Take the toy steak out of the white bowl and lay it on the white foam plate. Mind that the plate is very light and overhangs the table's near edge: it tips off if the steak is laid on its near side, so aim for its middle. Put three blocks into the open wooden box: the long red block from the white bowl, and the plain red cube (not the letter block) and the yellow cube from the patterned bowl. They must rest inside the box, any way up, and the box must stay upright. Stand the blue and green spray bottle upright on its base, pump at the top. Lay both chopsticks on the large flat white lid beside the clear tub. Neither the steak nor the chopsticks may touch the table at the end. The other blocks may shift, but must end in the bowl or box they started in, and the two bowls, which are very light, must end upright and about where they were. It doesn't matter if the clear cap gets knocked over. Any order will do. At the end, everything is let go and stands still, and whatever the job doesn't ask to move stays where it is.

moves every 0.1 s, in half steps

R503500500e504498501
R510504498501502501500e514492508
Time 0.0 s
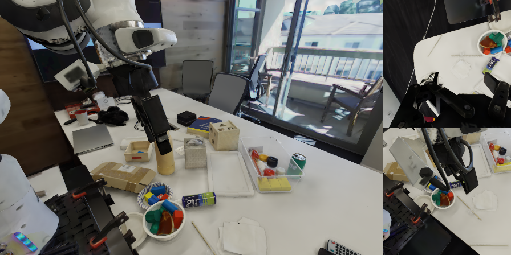C528 R483555326524596484458525587088e355462307

R523508497503504503500e533482518
R540512494504508504500e558470529
R559520488507512507500e585460542
R578530484507514510500e615452551
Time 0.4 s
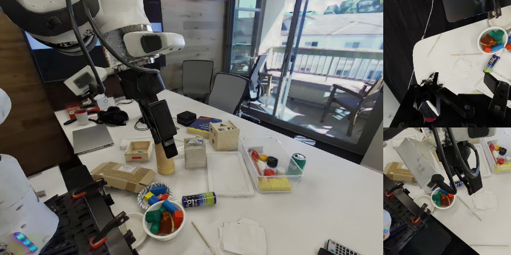C528 R487557326523596486461522589088e361459310

R595544478507516513500e643450557
R609558472509518514500e670456561
R621576465509520514500e691466559
R630596456509522514500e710480555
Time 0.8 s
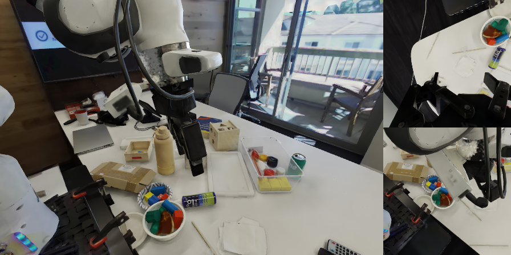C528 R500564322517598489469516594088e381454317

R632616448509522514500e724500546
R632638439509524514500e732522535
R628658432510526513500e735546521
R620674424510526513500e732568506
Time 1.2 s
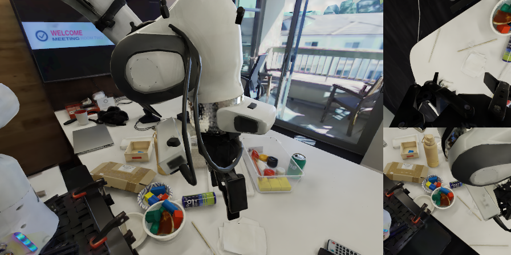C528 R516583313510599492482509598088e410455321

R608690418510526510500e721590492
R594700416510526510500e708608480
R577706413509526508500e689624470
R560706413507526507500e668634460
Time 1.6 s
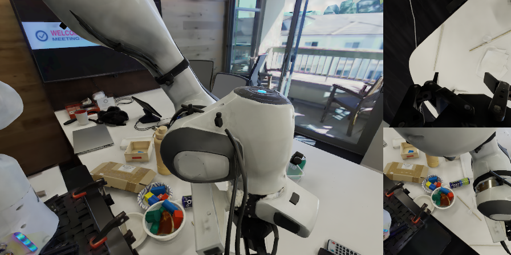C528 R527611300504600496496505600088e438468319

R545702418509526506500e644638456
R529692425507524504500e621638454
R516678432507522504500e599632454
R508658443506520503500e579620457
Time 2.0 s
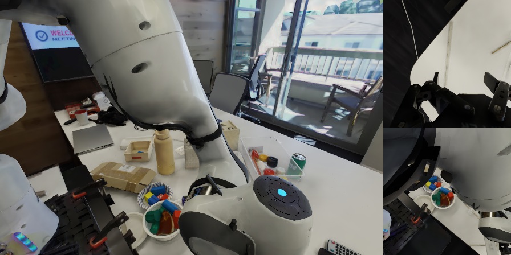C528 R528639288500600498509502600088e456486313

R504632453504516501500e559604463
R504602465504512499500e541582470
R507568479504508499500e527558479
R510536490e514532486
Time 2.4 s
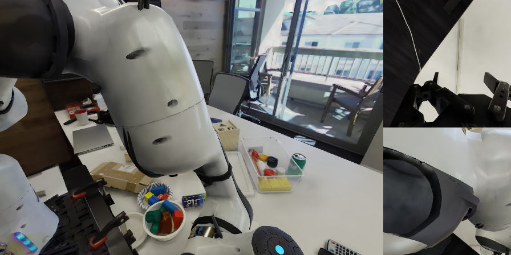C528 R526654282499600498516502599088e462498310

R511514497
R511502503
R509500503
R504500501
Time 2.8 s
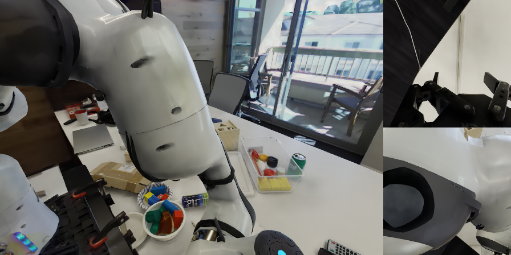C528 R528655282500600499517501599088e463500309

hold
hold
hold
hold
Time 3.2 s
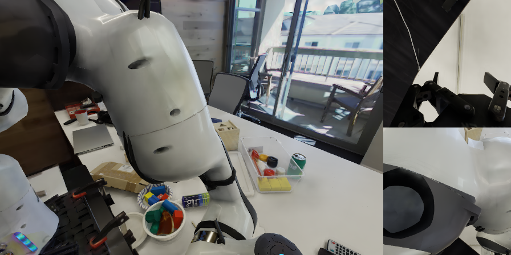C528 R528655282500600500517500599088e463500308

hold
hold
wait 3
R483508506500500500460
R470516510500500500460
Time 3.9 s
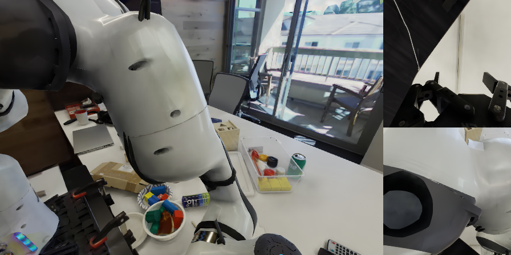C528 R527656282500600500517500599080e463500308

R470514510500500500460
R476510507499500499460
R484502502499500499460
R492510500499500499465
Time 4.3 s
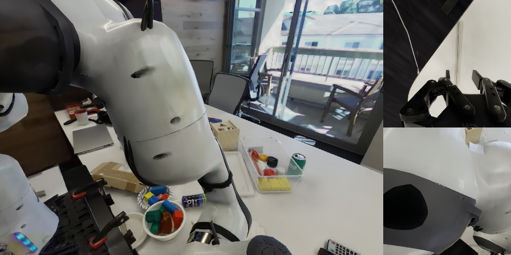C528 R525658283499600500517500599048e463501308

R493518499499500499474
R494526500499500499483
R499528499499500496492
R503526497
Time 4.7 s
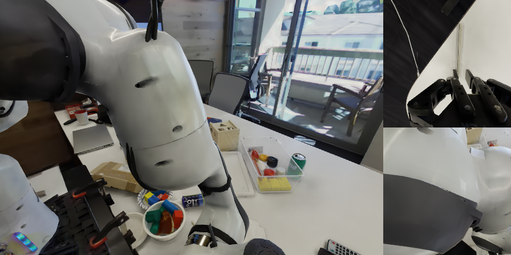C528 R523661284498600500516500599022e464503308

R504524496
R504522496
R506520497
R506514497
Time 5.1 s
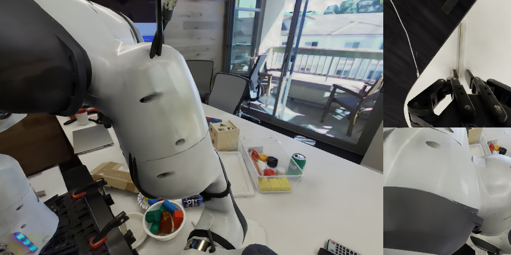C528 R523664284499600500517500599022e465505307

R506510497
R506506497
R506506497
R504506496
R504508496
R503508497
R503508497499500499478
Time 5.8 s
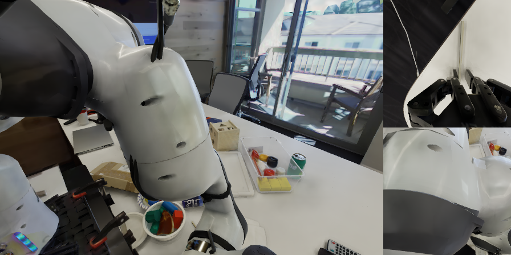C528 R524665283499600500517500599020e465506307

R501508499499500499478
R500508500499500499481
R499508501500500500491
R499506504
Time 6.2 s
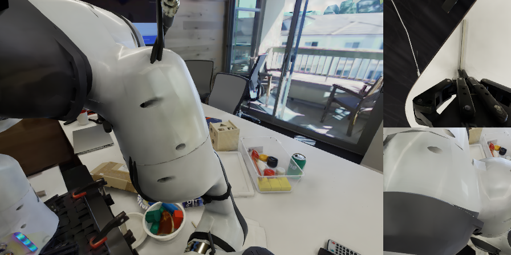C528 R524665283500600500517500599004e465506307

R499506504
R499506504
R499506504
R499506504
R499506504
R499506504
R499506504
R499506504
R499506504
R499506504
R499506504
R499506504
R499506504
R499506504
R500484514
R500462525
R505442558500492500497
R506422585497482500497
R504416602497474500497
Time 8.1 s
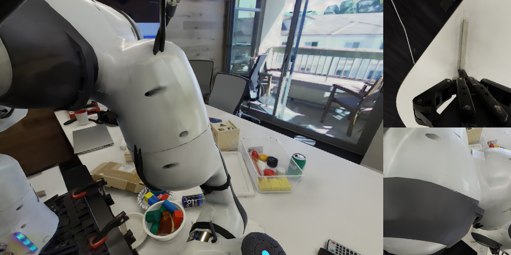C528 R527662290502600500512499599004e465504310

R497418606496468501497
R488426598496464501497
R485436589494464503497
R484442585494462503497
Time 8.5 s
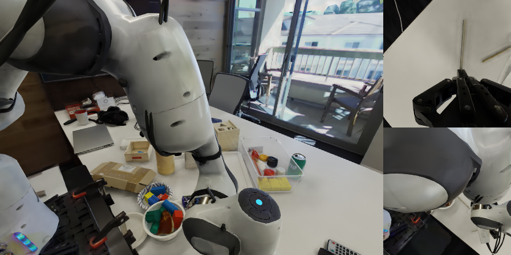C528 R530655306503600500495500600004e463498319

R487446582494464503497
R487450585494462500497
R488454586494462500497
R489456588494462500497
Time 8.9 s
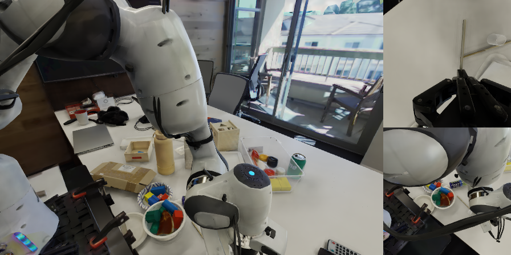C528 R531652318503600499479501598004e462496325

R492458588494462500497
R492460588494462500497
R494462586494462500497
R495464585494462500497
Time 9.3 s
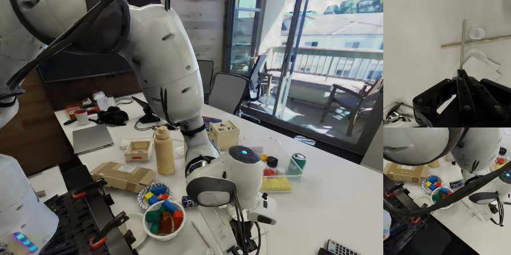C528 R532650333504600499461503592004e461495331

R498466585494462500497
R501468585494464500497
R505470586493464499497
R505472586493462499497
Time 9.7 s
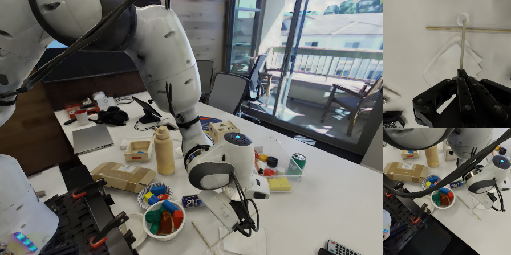C528 R533648349507600499443505582004e460494338

R505476586493462501497
R505480586493462501497
R506484585493462501497
R509490582492462500497
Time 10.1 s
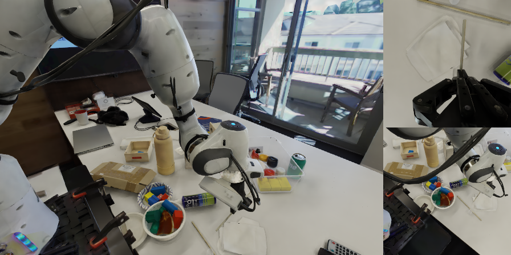C528 R534647364508600500429506570004e459495344

R511494583492462500497
R511496586492462500497
R512498585492464500497
R512498585490464502497
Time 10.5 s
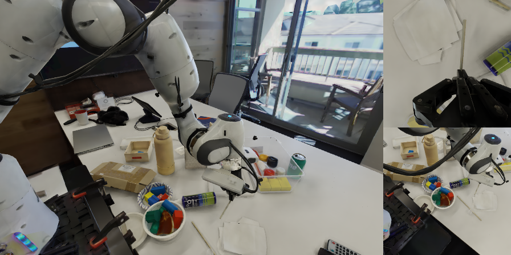C528 R536647378510600500417508556004e459498349

R515500585490462502497
R515500585490462499497
R516502586490462499497
R516504586490462499497
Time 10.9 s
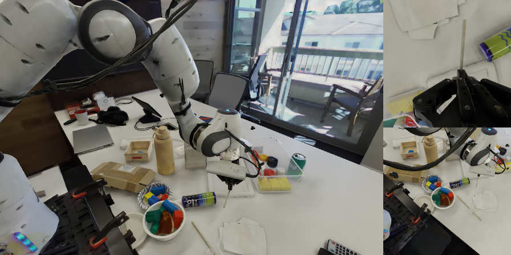C528 R537648393510599501408509539004e459502354

R518504585490462499497
R519506586490462499497
R521508585490462499497
R521508585490464499497
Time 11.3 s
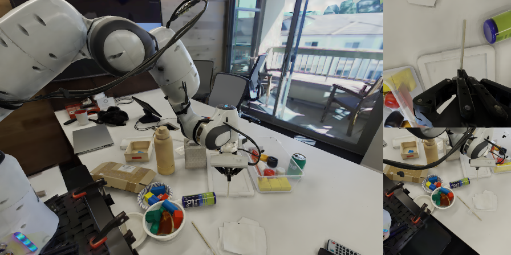C528 R538650407511599502403510521004e459508358

R522512586491466497497
R521514588491470497497
R521514585490474496497
R522518586491482497497
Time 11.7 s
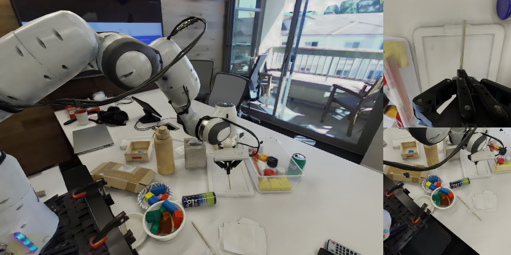C528 R540652420511599503401511507004e459516363

R523522587491488497497
R522530569491494497497
R520538551491496497497
R517540528491498497497
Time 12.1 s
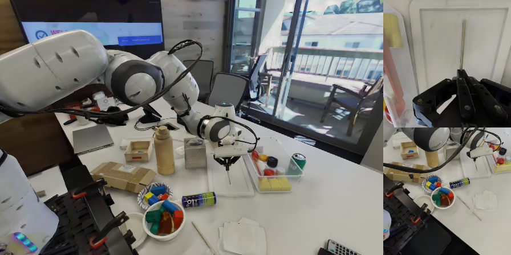C528 R541657431511599503401511503004e459526367

R516538513493500499497
R514522503494500497497
R511506500494500497497
R508494500494500497519
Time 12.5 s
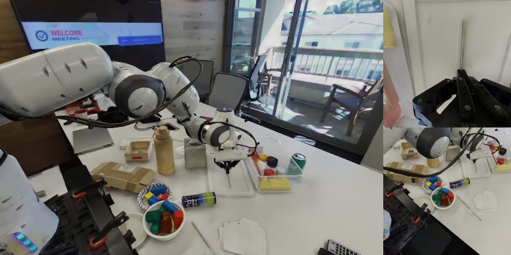C528 R542663432511599503401511504004e459533368

R508486500493500499519
R506486500493500499517
R503488497493500499508
R501490499493498499500
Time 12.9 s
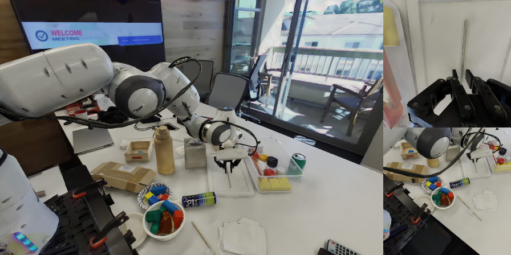C528 R543662432511599502401511504023e458534368

R499494499494498497500
R499496496
R500498494
R501498493
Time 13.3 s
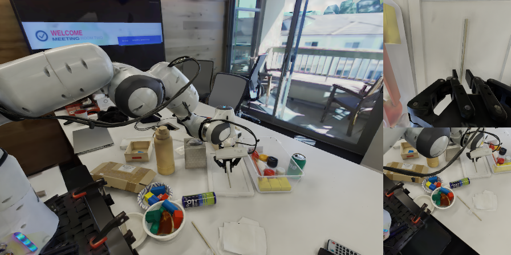C528 R543661433512599500401512502023e458534369

R500498494
R499496496
R497472497
R496448499
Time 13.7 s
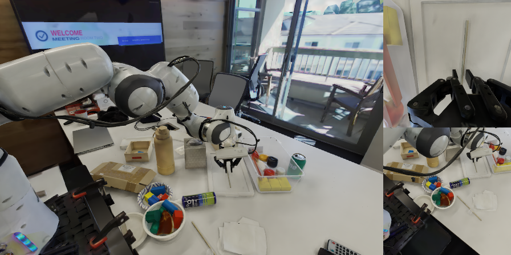C528 R544660432513599500401513503023e458533369

R496414499
R493390496
R487410493
R483440489
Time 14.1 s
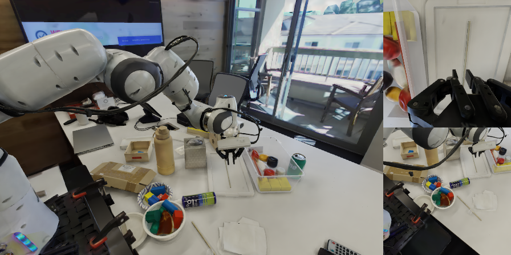C528 R546648433514599500401514503023e458524368

R479474487
R477496489
R482504490
R487502493
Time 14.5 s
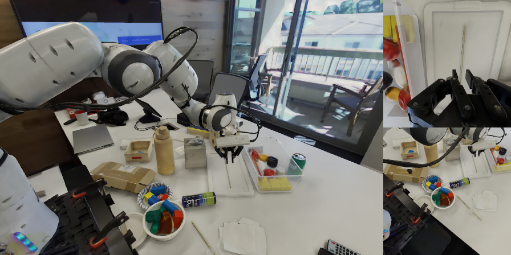C528 R543647432513599499401513503023e457521368

R494496497
R499492501
R501492504
R500496506
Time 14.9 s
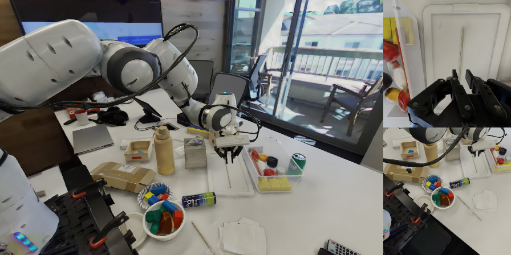C528 R543646431513599499401513503023e457519368

R500500506
R497504506
R499504504
R499504504
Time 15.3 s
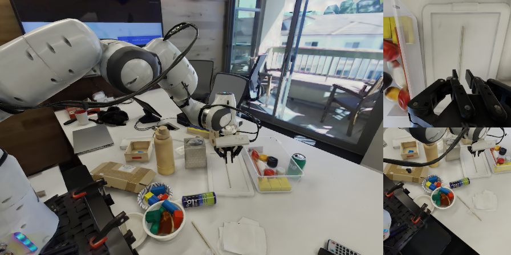C528 R543646432513599499401513503023e457519368

hold
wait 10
R504504490e503502497
R508508460499494501500e507492484
R511512415496488501500e517478466
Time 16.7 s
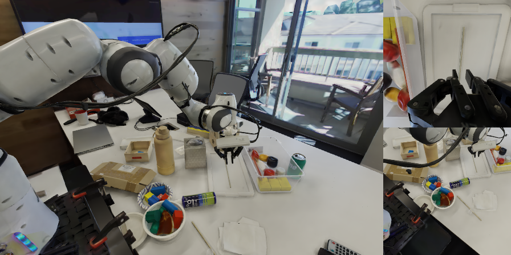C528 R543647430512599500401512501023e458519366

R509518363493480504500e522458443
R498518313492472506500e525436421
R480510275490464507500e523414402
R451500253490460510500e515394388
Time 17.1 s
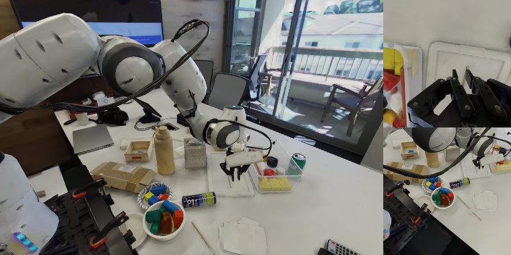C528 R546653404510599498401510487023e462515356

R417490248492456511500e505382381
R385480258494454511500e490376378
R358472276496454513500e478374383
R340466303499456513500e467380391
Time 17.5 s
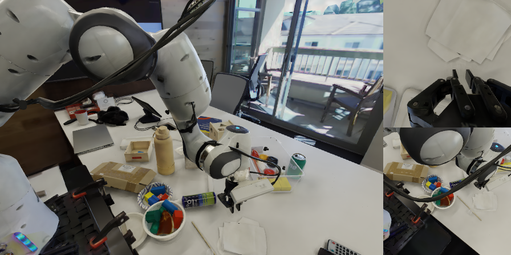C528 R535656367505600497406504466023e464504338

R336460336502458513500e460388404
R345458370504464510500e455400420
R369456405504472507500e457416438
R402460440501480504500e463434461
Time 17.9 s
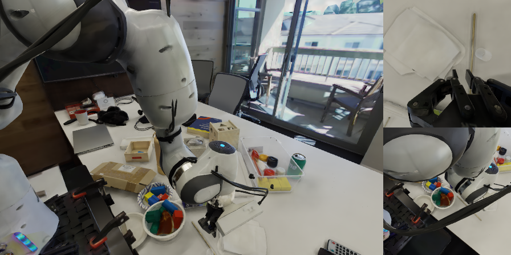C528 R516654346500600500413501451023e461494326

R439464471500488503500e472452480
R467468490500492500500
R484474499
R493478499
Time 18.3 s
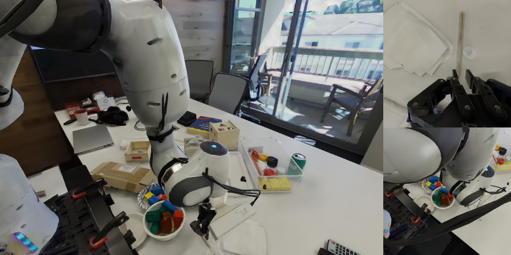C528 R511652344500600501415500447023e459490324

R493480496
R494482494
R496482493
R497486494
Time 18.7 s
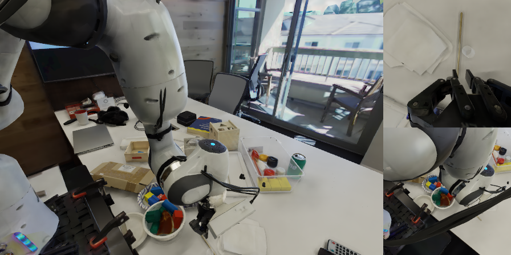C528 R510651344500600501415501447023e458489324

R497492494
R499498496
hold
R500504500
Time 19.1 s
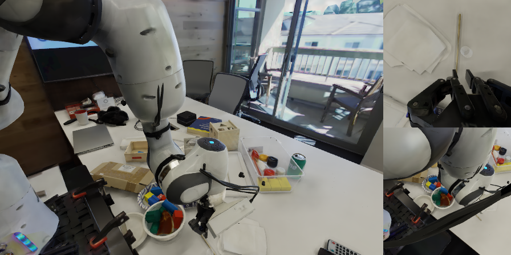C528 R510650344500600501416501446023e458488324

R501504501
R501504501
R501504501
R501504501
R501504501
R501504501
R501504501
R501504501
R503504500
R503504500
R503504500
R503504500
R503504500
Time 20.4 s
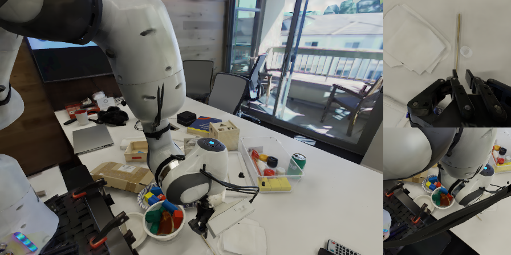C528 R510650344500600501415500447023e458488324

hold
hold
hold
hold
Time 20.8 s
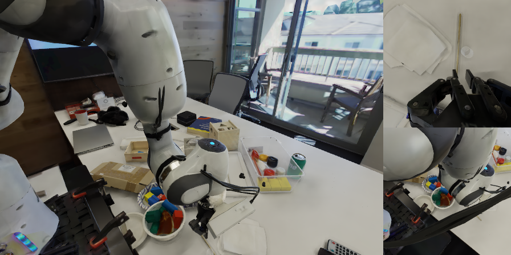C528 R510650344500600501415500447023e458489324

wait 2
R497522500
R497542500
R499554501
R501558504
R507552504
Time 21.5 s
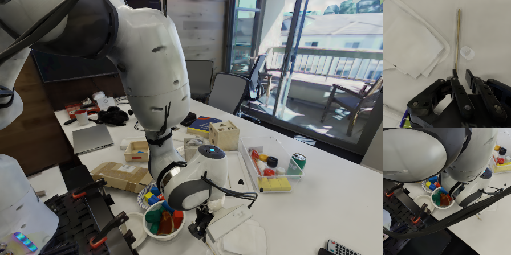C528 R509657344498600500415498447023e461493325

R509542503
R510534501
R510528501
R509524503
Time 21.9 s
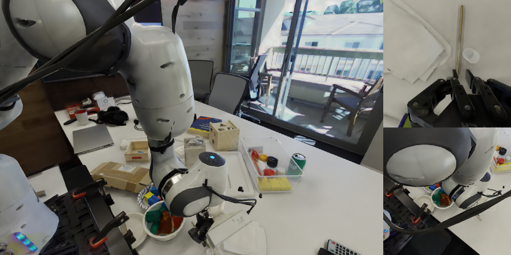C528 R509662344498600499415498447023e463498326

R507522501
R506522503
R506516503
R506512503
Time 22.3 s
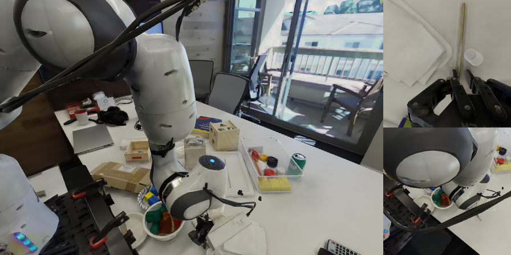C528 R509664344498600499415498447023e464500327

R507506501
R507504501
R506504500
R504504501
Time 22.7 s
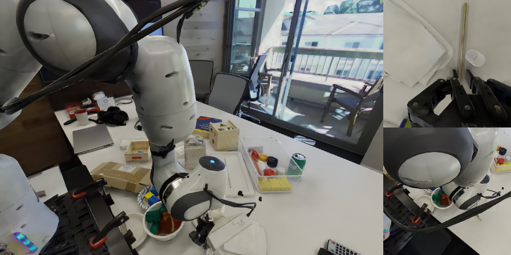C528 R510665344499600500415499447023e465501327

R501504501501500499478
R500504500501500499478
R497504500500500500481
R497504500500500500490
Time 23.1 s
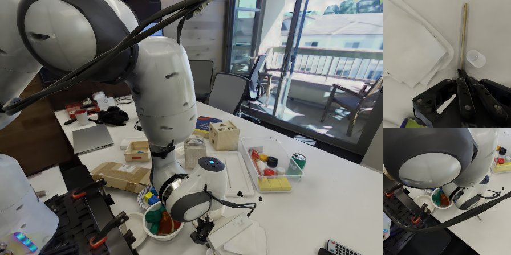C528 R510665344500600500415500447004e464500327

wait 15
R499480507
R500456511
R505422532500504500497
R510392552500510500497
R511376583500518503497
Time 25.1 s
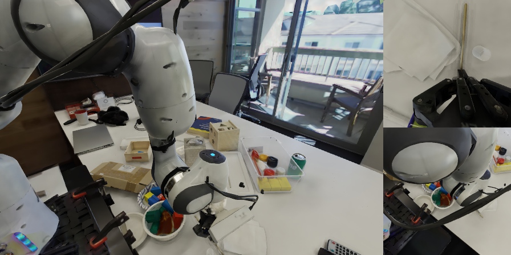C528 R513659349502600501414502449004e463497328

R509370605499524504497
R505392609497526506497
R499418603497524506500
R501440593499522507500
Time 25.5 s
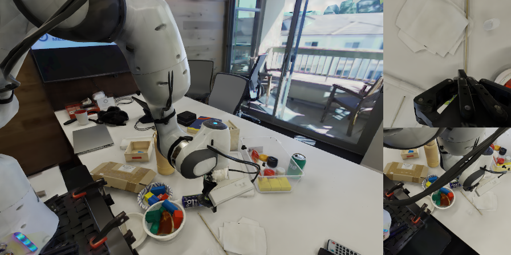C528 R517646366503600501409503459000e457489335

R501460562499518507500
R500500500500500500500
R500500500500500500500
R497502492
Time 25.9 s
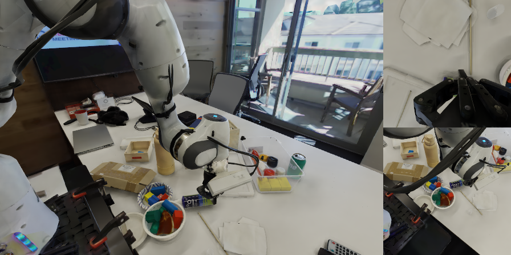C528 R517645370503600500407503462000e456488338

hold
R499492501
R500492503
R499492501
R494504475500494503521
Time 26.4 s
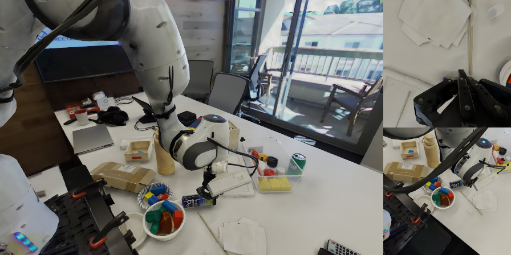C528 R517645370503600500408503462002e457489338

R487516448500488503521
R485520444500486503518
R480534429501484504509
R478542428501482504500
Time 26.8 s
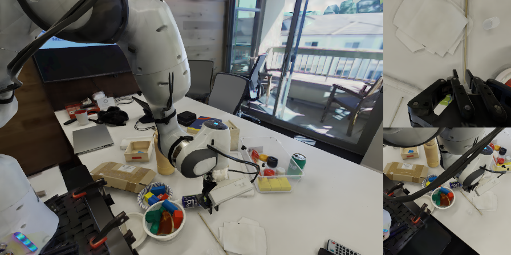C528 R516648363501600500410501457021e458490335

R481536442501486504500
R486540461503490503500
R490542479501494501500
R494546492
